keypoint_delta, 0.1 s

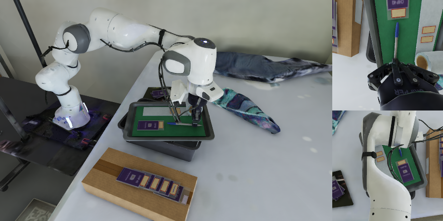R 122 560 594, -1 100 0, 10 0 100, 7. Camera 714, 0 64 77, 100 0 0

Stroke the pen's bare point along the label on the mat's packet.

R502501505503500507501499493
